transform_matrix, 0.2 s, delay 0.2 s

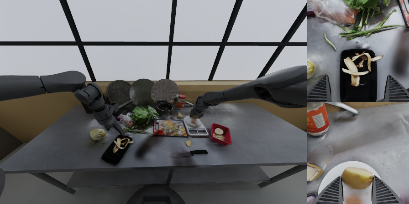R 698 -396 78, 48 -26 -84, -33 -94 10, 65. L 448 286 169, 15 -6 -99, -35 -94 0, 119. Base. Camera 53 24 672, 84 0 -54, 0 -100 0
right matrix: 0.812 -0.335 0.477 0.698 -0.235 -0.937 -0.258 -0.396 0.534 0.098 -0.840 0.078; gripper: 0.065
left matrix: 0.927 -0.346 0.149 0.448 -0.341 -0.938 -0.059 0.286 0.160 0.004 -0.987 0.169; gripper: 0.119
base: 0.000 0.000 0.000

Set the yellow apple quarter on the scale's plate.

right matrix: 0.811 -0.337 0.478 0.698 -0.237 -0.937 -0.257 -0.407 0.534 0.095 -0.840 0.080; gripper: 0.059
left matrix: 0.927 -0.345 0.147 0.448 -0.339 -0.939 -0.059 0.286 0.159 0.005 -0.987 0.168
